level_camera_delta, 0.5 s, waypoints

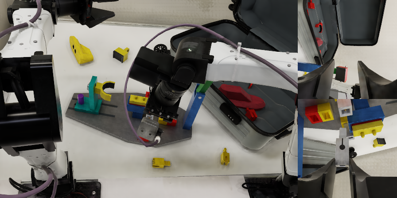R 106 549 479, -7 94 33, -96 -15 23, 21. L -50 374 616, 73 17 66, 14 -99 9, 38. Camera 710, 10 76 64, 99 -13 0

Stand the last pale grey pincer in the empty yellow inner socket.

R524538522502489483479 L500500500500500500501
